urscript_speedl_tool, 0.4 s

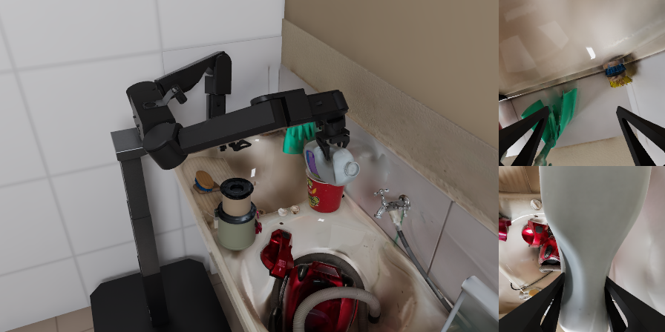R 298 846 1305, 14 99 -10, 93 -9 35, 52. L -15 1062 1797, 87 34 35, -26 -29 92, 99. Camera 1393, 0 56 83, 100 0 0

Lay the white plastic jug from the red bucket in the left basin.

speedl(in_tool([0.003, -0.050, -0.003, 0.01, -0.01, -0.01]), a=5) # right
rq_move(228) # right
speedl(in_tool([0.000, 0.000, 0.000, 0.00, 0.00, 0.00]), a=5) # left
rq_move(2) # left
